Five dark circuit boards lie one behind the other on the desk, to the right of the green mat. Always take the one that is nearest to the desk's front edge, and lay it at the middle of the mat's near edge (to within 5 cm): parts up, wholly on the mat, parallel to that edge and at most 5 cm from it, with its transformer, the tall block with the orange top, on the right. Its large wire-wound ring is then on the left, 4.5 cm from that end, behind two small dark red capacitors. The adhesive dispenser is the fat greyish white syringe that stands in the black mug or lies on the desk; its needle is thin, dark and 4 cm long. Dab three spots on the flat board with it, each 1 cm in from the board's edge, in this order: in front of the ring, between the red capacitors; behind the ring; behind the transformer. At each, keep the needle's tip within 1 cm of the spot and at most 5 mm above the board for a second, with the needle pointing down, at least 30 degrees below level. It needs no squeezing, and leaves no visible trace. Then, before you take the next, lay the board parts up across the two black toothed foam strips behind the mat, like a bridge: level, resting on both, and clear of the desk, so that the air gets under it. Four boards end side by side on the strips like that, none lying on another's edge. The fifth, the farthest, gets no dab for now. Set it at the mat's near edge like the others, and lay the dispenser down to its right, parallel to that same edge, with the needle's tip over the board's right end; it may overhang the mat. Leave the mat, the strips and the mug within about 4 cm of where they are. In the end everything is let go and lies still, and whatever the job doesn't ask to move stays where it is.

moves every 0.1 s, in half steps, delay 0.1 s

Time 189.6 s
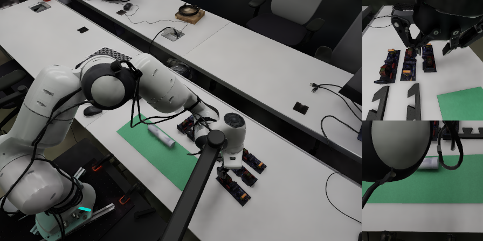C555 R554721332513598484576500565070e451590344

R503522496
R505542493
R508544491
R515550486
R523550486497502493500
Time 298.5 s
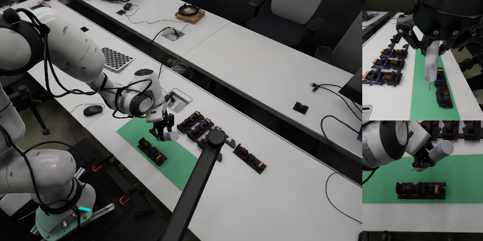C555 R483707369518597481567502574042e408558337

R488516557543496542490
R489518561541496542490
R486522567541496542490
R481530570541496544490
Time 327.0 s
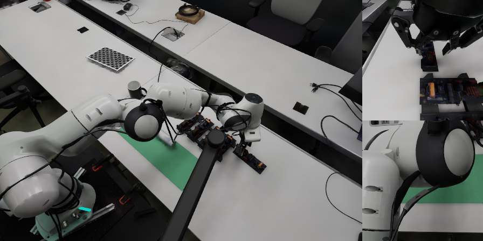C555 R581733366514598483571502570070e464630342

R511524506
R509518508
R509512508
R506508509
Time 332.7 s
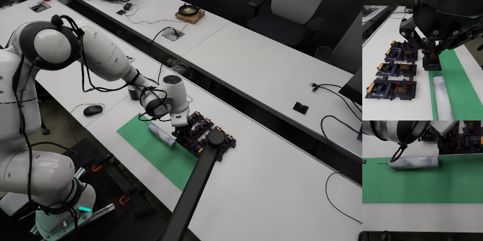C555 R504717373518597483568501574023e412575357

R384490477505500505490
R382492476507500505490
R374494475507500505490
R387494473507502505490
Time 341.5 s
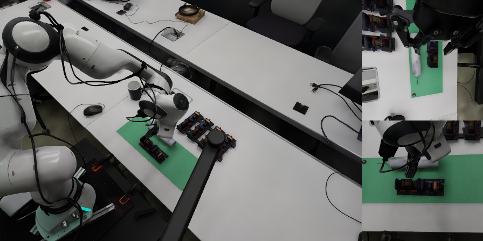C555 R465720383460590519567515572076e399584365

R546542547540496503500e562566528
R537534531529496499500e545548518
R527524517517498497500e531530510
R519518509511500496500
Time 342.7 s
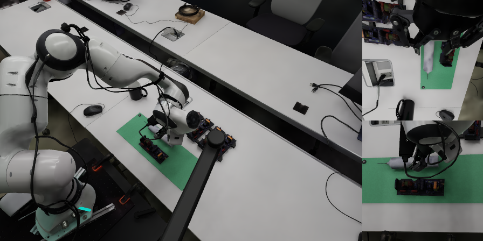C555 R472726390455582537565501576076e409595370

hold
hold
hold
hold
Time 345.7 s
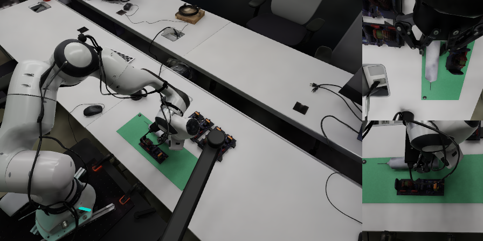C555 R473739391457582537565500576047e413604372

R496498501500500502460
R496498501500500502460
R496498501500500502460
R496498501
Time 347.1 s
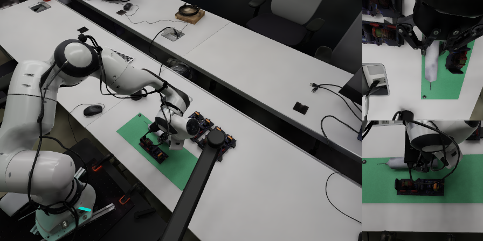C555 R472739391456582537564500576042e413604373

R514432478
R527414464
R539420444
R543432431
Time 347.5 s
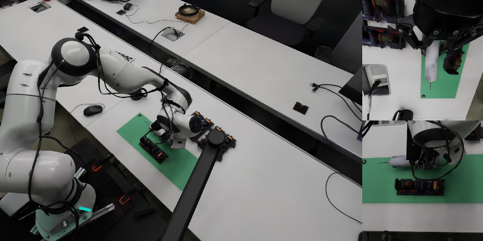C555 R475734388456583534563502577042e413603372

R539448430
R540464426506502501490
R545472423508500499490
R549476420506500499490
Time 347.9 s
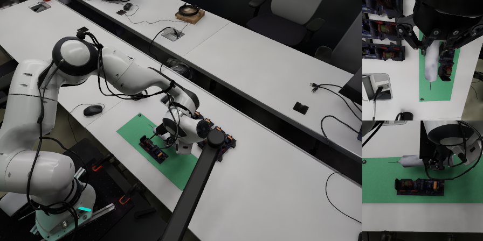C555 R482730378456583534565503576042e418601370

R537478440506498499490
R542480438506498499490
R546482435504496499490
R554486428
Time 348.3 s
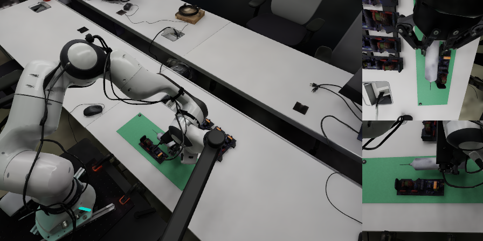C555 R488728369457582536567502575042e425601368

R561488420
R564490416
R564490416
R564490416
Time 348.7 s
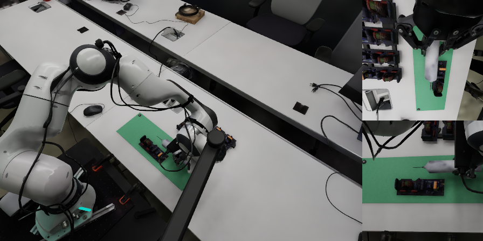C555 R496728358457582537567502574042e433603365

R562492416
R560492417
R552498416
R541502420
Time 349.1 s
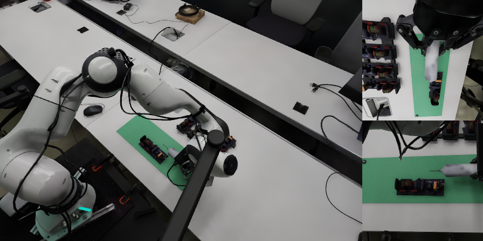C555 R504728346457582537567501574042e442606361

R528504434
R514508448
R502508458
R496508465
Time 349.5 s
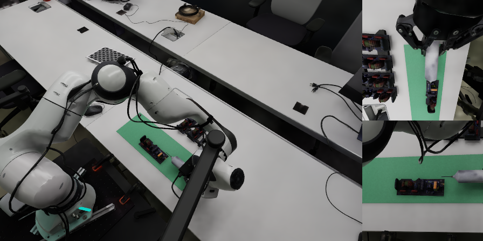C555 R507731336457582537567501574042e448609357

R495508471
R496502477
R495500481
R495500483
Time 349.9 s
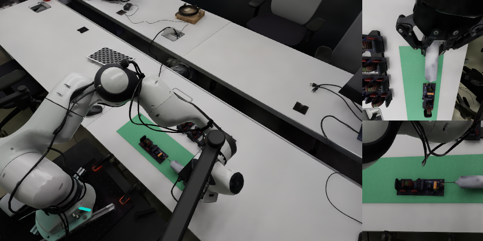C555 R506733333456582536566503575042e448612357

R495500483
R493502480
R493500480
R495498485505500497490
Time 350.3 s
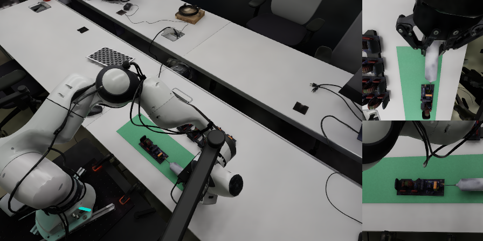C555 R505734331456582535566503575042e449613357

R498494489505500497490
R499492494505500497490
R501490496505498495490
R501490496505498495490
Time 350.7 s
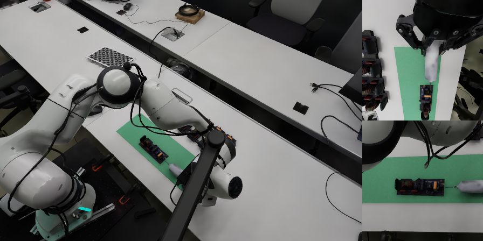C555 R505735330455582535566503575042e449613357

R503490496505500497490
R504490499
R504490501
R504490503
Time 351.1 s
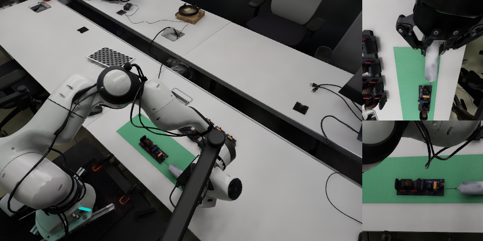C555 R505735329455582536565502576042e450613356

R503492505
R501494504
hold
hold
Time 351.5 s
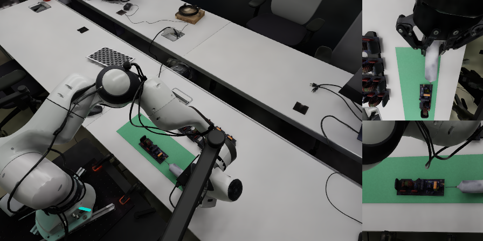C555 R505734329456582538566500575042e450612356

R500504498
R500504498
R500504498
R500504498
R500504498
R498504500
R498504500
R498504500
R491514506
R484526511
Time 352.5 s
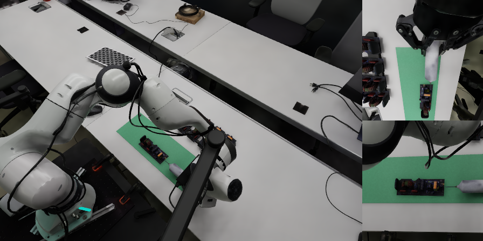C555 R505734329457582538566500575042e450611356

R479532514
R479532516498502498490
R483526513
R490520510
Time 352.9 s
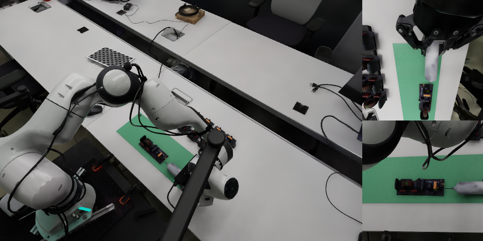C555 R502737331456582537565501576042e449612356

R495514505
R500508500
R502506498
R502506498
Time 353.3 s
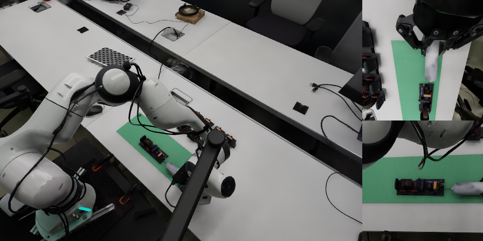C555 R501739333456582537566501575042e448612357

R502506498500502500528
R501504496500500500528
R501504496498500500528
R501504496498500500521
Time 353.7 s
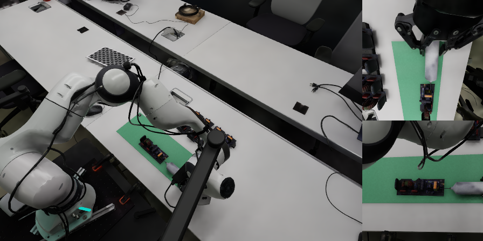C555 R501739333457582538567500575054e448612358

R499504496498498500511
R499504496
R498504498
hold
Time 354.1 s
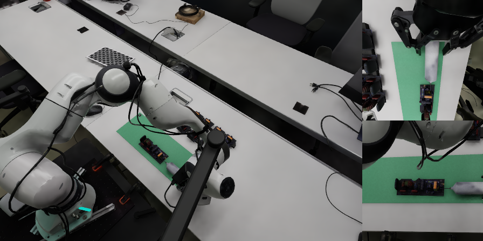C555 R501739332458583537566500575070e448613358

hold
hold
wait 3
R500472502
R500446502
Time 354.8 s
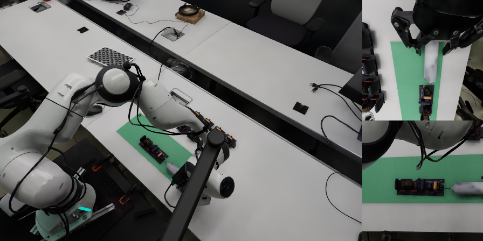C555 R501740332458583537566501575070e447613358

R500410502502500502517
R493384503502500502517
R487378504502502502514
R484380507
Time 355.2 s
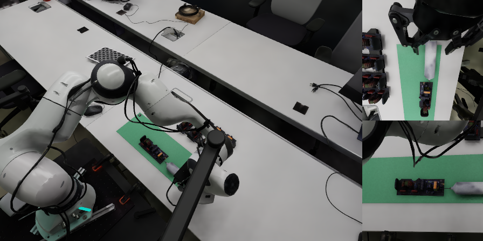C555 R503730331458583536565500576085e445610359

R480414509501506504500
R478448510501506506500
R478474508501506506500
R479488504501504506500
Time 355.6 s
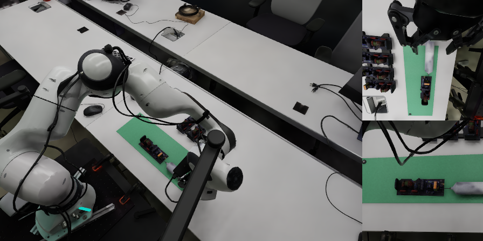C555 R504718332459584537565499576087e442603359

R481490503501504506500
R483490503501502506500
R486490508501502506500
R492490509
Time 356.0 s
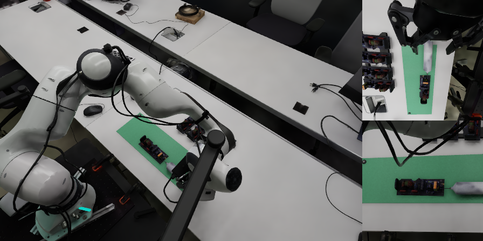C555 R502718331458583536565500576087e441602359

R499492508
R502496502
R504500499
R505504495
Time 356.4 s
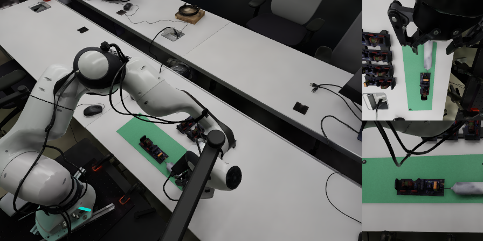C555 R501716333456582538566501575087e441600358

R505506493
R505506495
R505506497
R504504499
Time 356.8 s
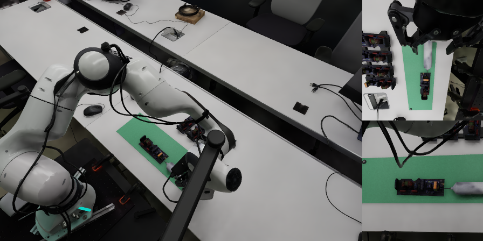C555 R501716332456581538567501575087e442599358

R504504499
R504502501
hold
hold
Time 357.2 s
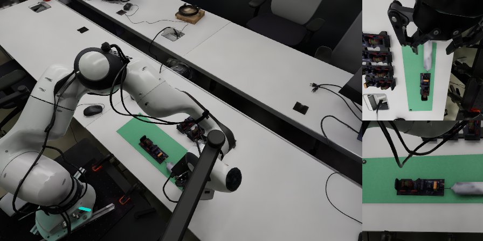C555 R501717332457582538566501575087e442599358

hold
hold
hold
hold
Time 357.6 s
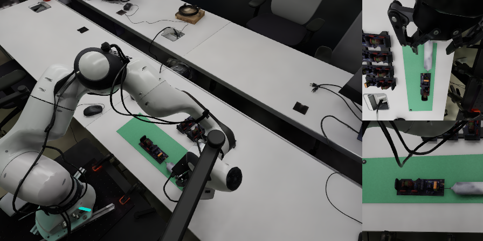C555 R501717333457582538566500575087e442599358

hold
hold
hold
hold
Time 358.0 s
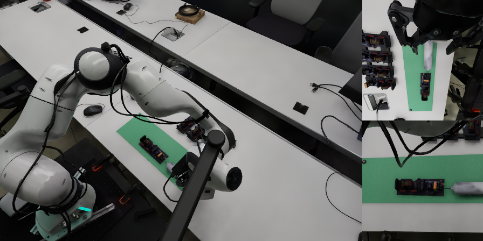C555 R501717333457582538566500575087e442599358

hold
hold
hold
hold
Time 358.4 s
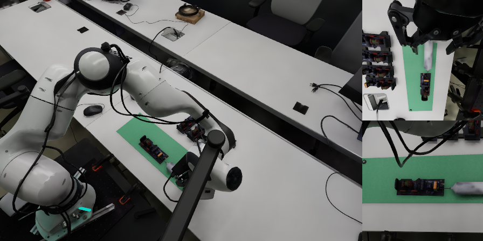C555 R501717333457582538566500575087e442599358

hold
hold
hold
hold
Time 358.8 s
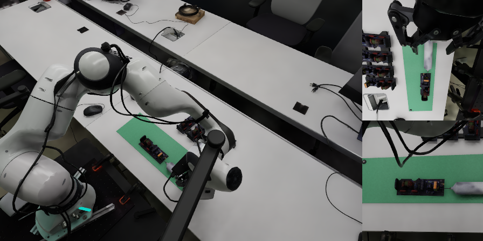C555 R501717333457582538566500575087e442599358

done
